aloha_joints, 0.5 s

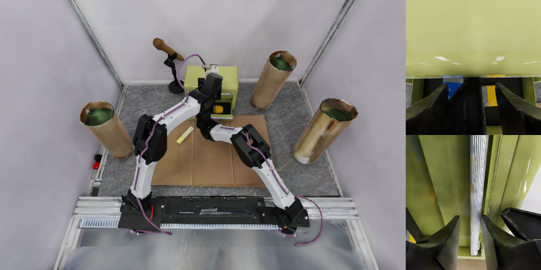R joints 44 146 102 41 41 -89, 549 45 124, 100 7 -5, 5 1 100, 27. L joints -34 124 107 -16 -30 -17, 538 41 169, 88 1 -47, 1 -100 0, 56. Camera -98 6 853, 49 7 -87, 8 -100 -3
[-0.592, 2.166, 1.875, -0.272, -0.528, -0.298, 0.66, 0.771, 2.555, 1.787, 0.714, 0.713, -1.556, 0.32]

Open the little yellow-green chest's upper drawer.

[-0.590, 2.204, 1.919, -0.275, -0.522, -0.293, 0.66, 0.762, 2.558, 1.820, 0.676, 0.705, -1.559, 0.21]
